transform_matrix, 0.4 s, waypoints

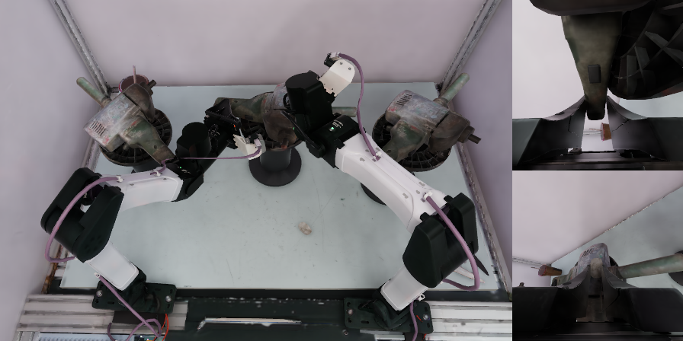R 418 -85 311, 95 -6 -32, -21 -87 -45, 24. L 431 99 238, 88 -46 -6, -13 -12 -98, 39. Camera -192 -49 967, 52 8 -85, 8 -100 -4
right matrix: 0.249 -0.209 0.946 0.418 -0.495 -0.866 -0.061 -0.085 0.832 -0.453 -0.319 0.311; gripper: 0.024
left matrix: -0.447 -0.131 0.885 0.431 -0.879 -0.121 -0.462 0.099 0.167 -0.984 -0.061 0.238; gripper: 0.039

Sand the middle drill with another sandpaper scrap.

right matrix: 0.305 -0.169 0.937 0.384 -0.479 -0.878 -0.002 -0.074 0.823 -0.448 -0.349 0.305; gripper: 0.000
left gripper: 0.000
